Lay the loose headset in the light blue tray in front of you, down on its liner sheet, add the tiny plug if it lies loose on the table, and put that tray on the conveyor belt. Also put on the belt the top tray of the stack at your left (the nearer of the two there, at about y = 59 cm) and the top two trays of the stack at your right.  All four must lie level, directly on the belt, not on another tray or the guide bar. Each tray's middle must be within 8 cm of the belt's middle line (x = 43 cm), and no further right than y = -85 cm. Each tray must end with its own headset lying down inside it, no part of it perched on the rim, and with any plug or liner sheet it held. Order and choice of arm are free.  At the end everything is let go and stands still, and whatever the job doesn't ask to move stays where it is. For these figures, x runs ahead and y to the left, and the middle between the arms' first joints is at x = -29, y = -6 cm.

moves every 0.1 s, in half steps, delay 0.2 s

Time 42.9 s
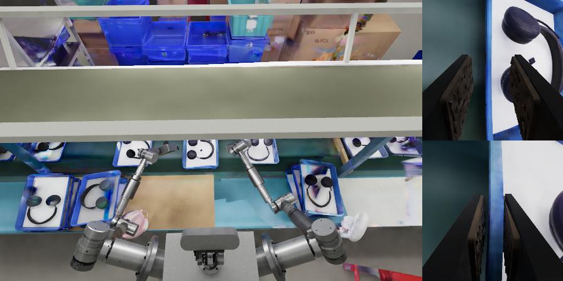C557 R555831458530571564591459502010e581777332 L444815437544573552585447502025e386786314

R500522503
R502518501
R500512500
R500510500
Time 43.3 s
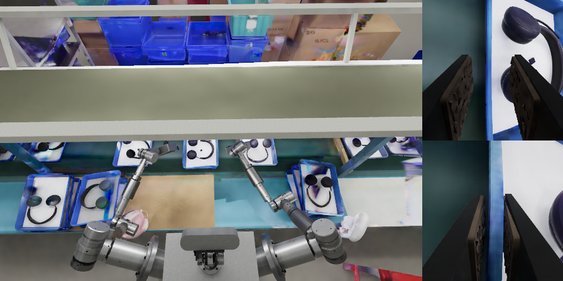C557 R555837459530570564591459502010e580776333 L444815437544573552585447502025e386786314

R500506500500500500518
R500502500500500500518
R500500500500500500508
hold
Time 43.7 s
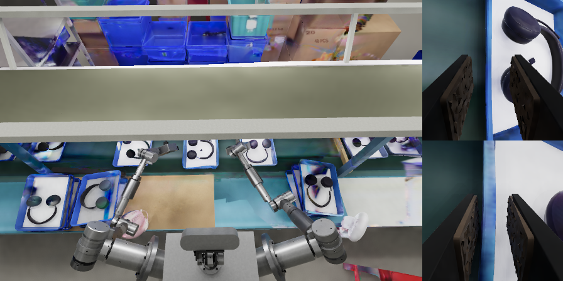C557 R555838459530570564591458503027e580776333 L444815437544573552585447502025e386786314

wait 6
R496488489
R490476480
R486458458
R482438440
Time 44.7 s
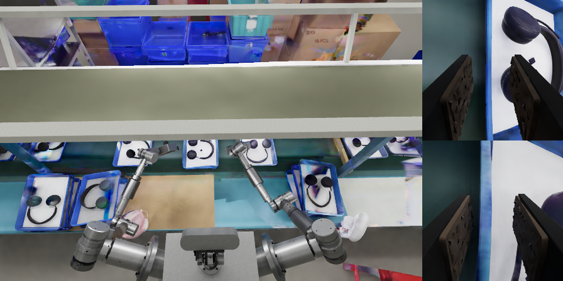C557 R554834458530569565591458502027e581778331 L444815437544573552585447502025e386786314

R519438430
R555436426
R575440426
R580438425
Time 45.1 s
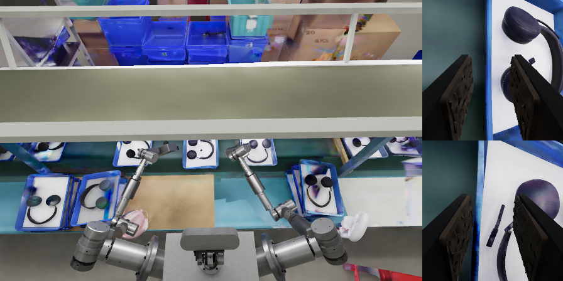C557 R556820444530569565591458503027e584784321 L444815437544573552585447502025e386786314

R583438424
R583436424
R582440426
R582444426500502503500
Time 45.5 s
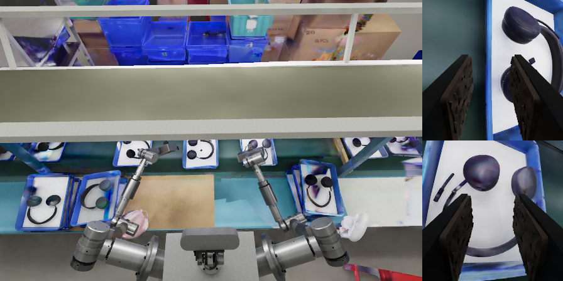C557 R573805428530570565591458503027e595790309 L444815437544573552585447502025e386786314

R585454421502504504500
R585462418504504505500
R583474417505504506500
R584482413505504506500
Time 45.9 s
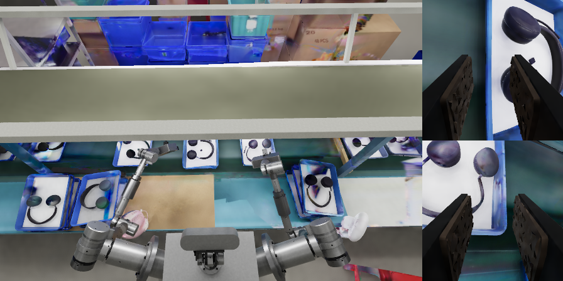C557 R590794412529569566592461501027e605793295 L444815437544573552585447502025e386786314

R589492406507504508500
R589500406509506512500
R591508403509506512500
R588510404509506512500
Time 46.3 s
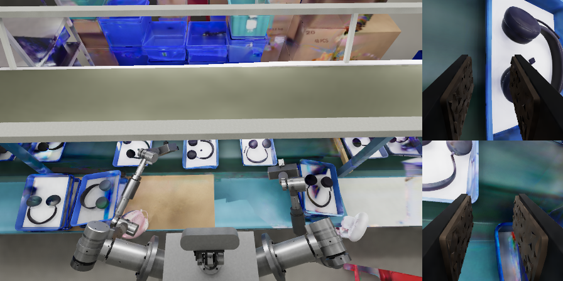C557 R608791393526567569594467496027e616791270 L444815437544573552585447502025e386786314

R583510407509506512500
R571510421507506510500
R553508442502504507500
R533506462502502504500
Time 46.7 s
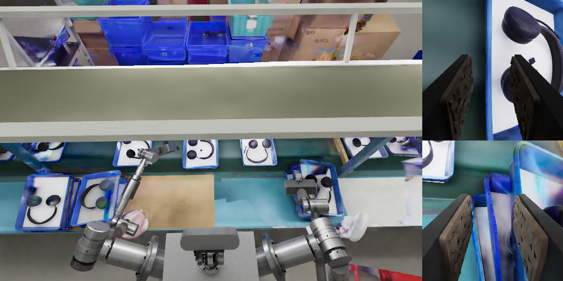C557 R626793373523564573597477490027e624778237 L444815437544573552585447502025e386786314

R515502483
R506502492
hold
hold
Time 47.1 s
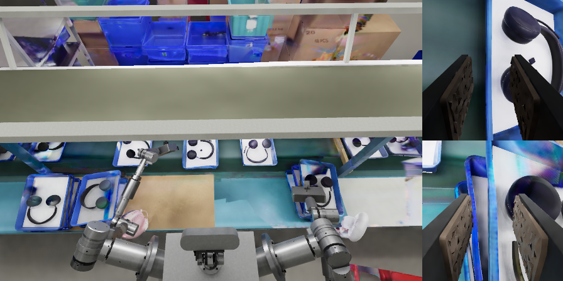C557 R629793370523564574597478489027e625772228 L444815437544573552585447502025e386786314

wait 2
R501512496494500501500
R504524491492498501500
R509536492494496501500
R513548492494496501500
R511542496
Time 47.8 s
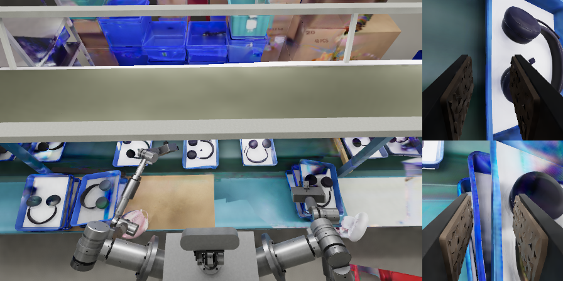C557 R630796369521566572597479491027e626771227 L444815437544573552585447502025e386786314

R507530500
R506522502
R503516502
R503514502
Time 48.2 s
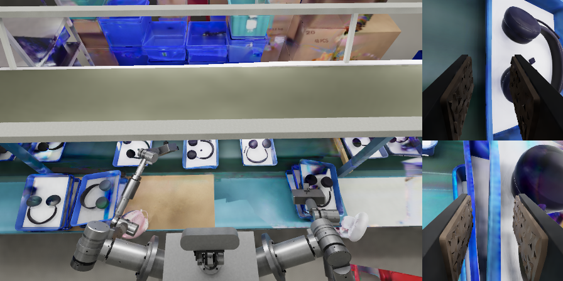C557 R631804369520567571597479492027e627769225 L444815437544573552585447502025e386786314

R503512500
R503508500500500500473
R500502500500500500473
R500500500498500499490
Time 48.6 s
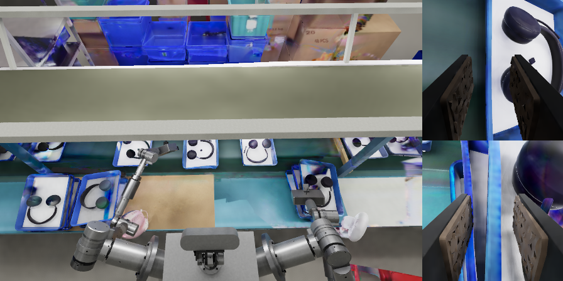C557 R632806369520567572598479492011e627769225 L444815437544573552585447502025e386786314

R500500500498500499490
R500500500500500500490
R502494501500500497490
R500488503496500495490
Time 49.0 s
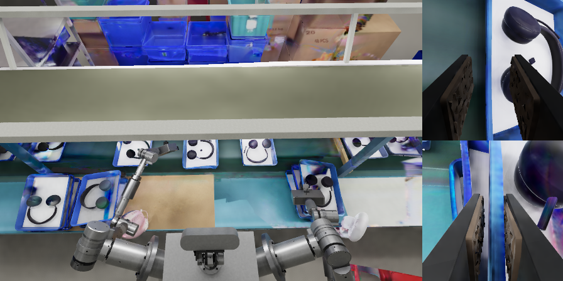C557 R632806369520567571597479492011e627770226 L444815437544573552585447502025e386786314

R499478512494500491490
R501470518491500486490
R500464527489500482490
R501464533487500478490
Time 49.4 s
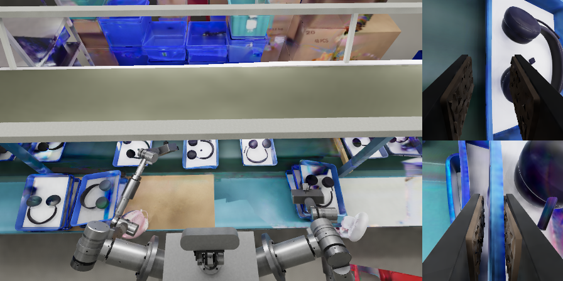C557 R632803371526571566596471493011e628776236 L444815437544573552585447502025e386786314

R497470530491500481490
R499478522496500489490
R500490510
R499496504
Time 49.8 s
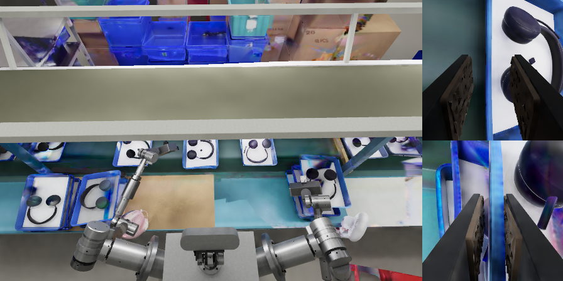C557 R632799375534572561592461495011e629782248 L444815437544573552585447502025e386786314

hold
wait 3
R501500516
R501500528500498500490
R503500564501494498490
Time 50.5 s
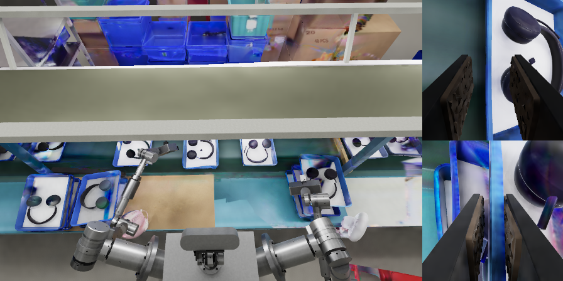C557 R632798377534572561592461495011e630784253 L444815437544573552585447502025e386786314

R504502595501492498490
R504500620501492498490
R505502625500494500490
R507502632500494500490
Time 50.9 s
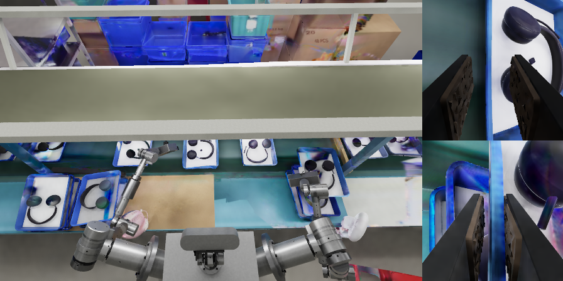C557 R634800395532571563591460500011e632787269 L444815437544573552585447502025e386786314

R512502633501494498490
R514502632
R516506631
R517506632
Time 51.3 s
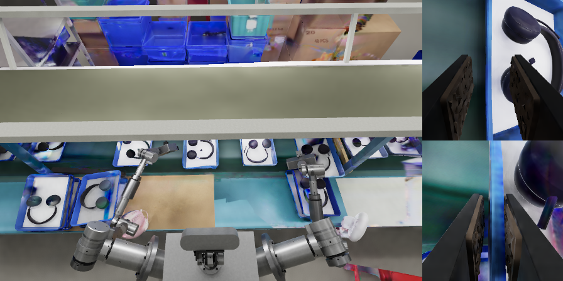C557 R636801422530571564591459503011e632787294 L444815437544573552585447502025e386786314

R517504632
R517526612
R518548590
R515584553
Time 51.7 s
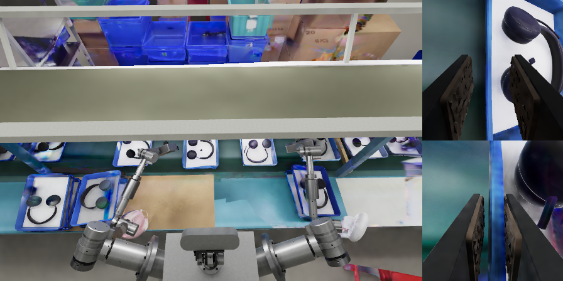C557 R640804448530570564591459502011e630783313 L444815437544573552585447502025e386786314

R511610528
R508608509
R505592504
R502562501
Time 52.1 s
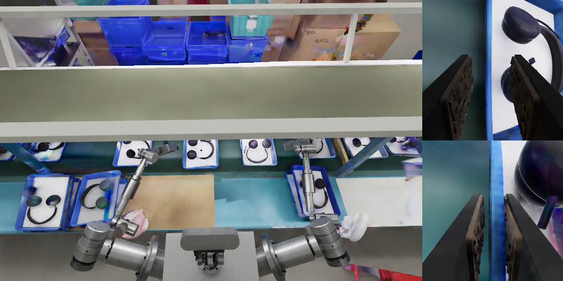C557 R643825455530571564591459502011e627782317 L444815437544573552585447502025e386786314

R500540500
R499526502
R500518500
R499512502
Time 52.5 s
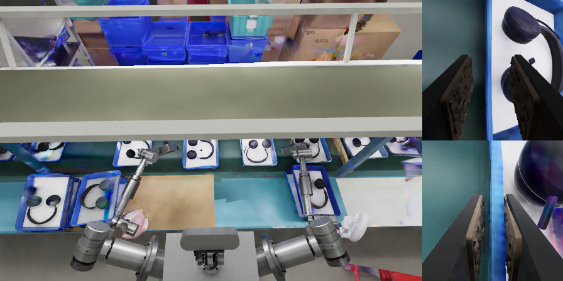C557 R643835456530571564591459502011e626783316 L444815437544573552585447502025e386786314

R500510500
R500506500500500500514
R499500502500500500514
R500500500500500503506
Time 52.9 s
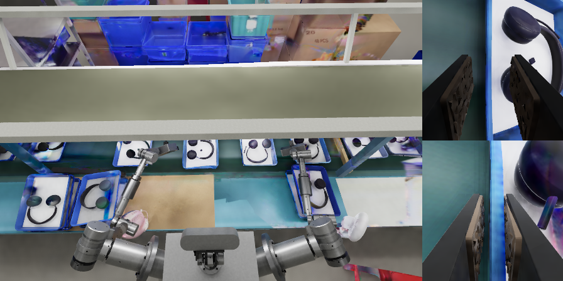C557 R644837456530570564591458503018e626783316 L444815437544573552585447502025e386786314

hold
hold
hold
hold
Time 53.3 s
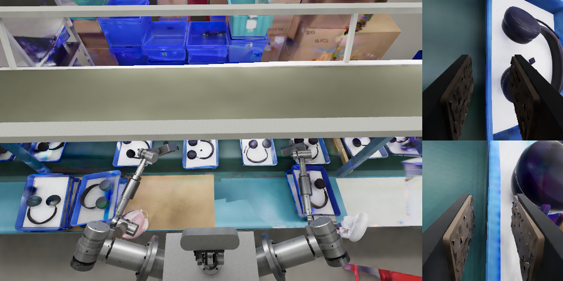C557 R643836456530570565591459503025e626783315 L444815437544573552585447502025e386786314

R494492491
R490480480
R482458460
R475442442
R472438437
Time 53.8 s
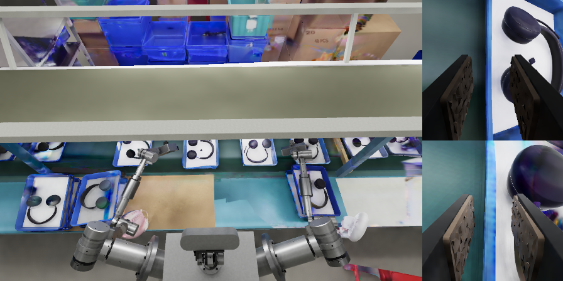C557 R642830452530570565591458503025e626785312 L444815437544573552585447502025e386786314

R471436439
R480456453
R489472472
R494486488
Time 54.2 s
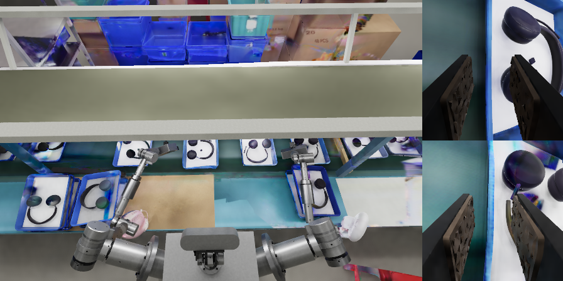C557 R636817441530569566591458502025e627787304 L444815437544573552585447502025e386786314

R498498496
hold
hold
hold
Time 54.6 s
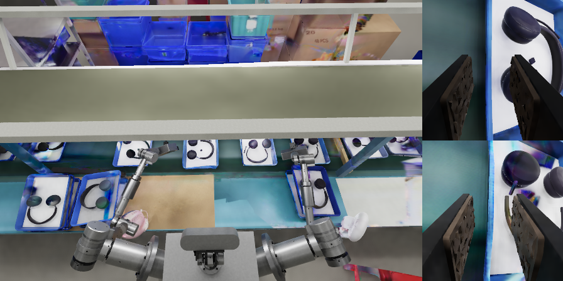C557 R636816439530570565591459503025e627787303 L444815437544573552585447502025e386786314

hold
hold
hold
hold
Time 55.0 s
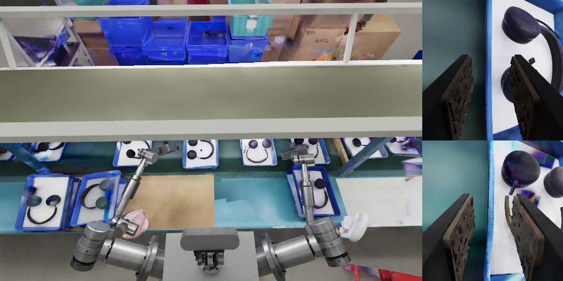C557 R636816439530570565591459503025e627787303 L444815437544573552585447502025e386786314

hold
hold
hold
hold
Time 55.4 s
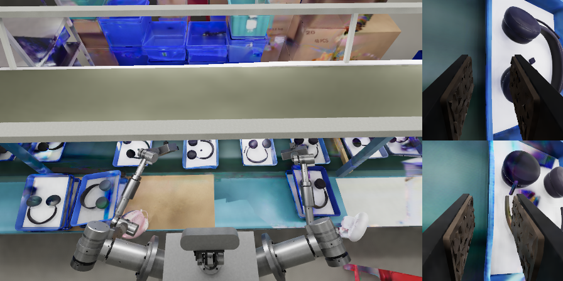C557 R635816439530570565591459503025e627787303 L444815437544573552585447502025e386786314

hold
hold
hold
hold
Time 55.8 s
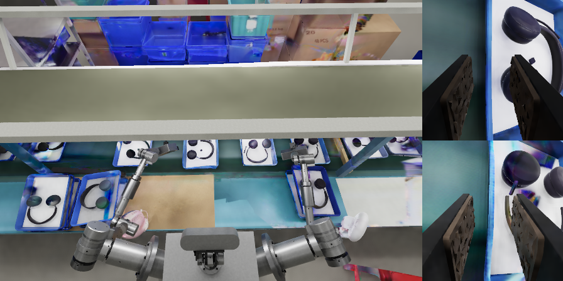C557 R635816439530570565591459503025e627787303 L444815437544573552585447502025e386786314

done
